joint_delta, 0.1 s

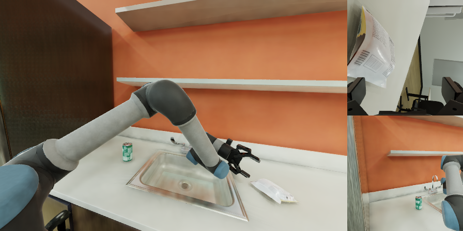R joints -223 -33 83 -186 -157 -48, 483 -576 94, -42 -86 -28, -12 -25 96, 85. Camera -63 -344 394, 95 28 -16, 29 -96 5

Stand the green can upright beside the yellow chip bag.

R504447551518500513501
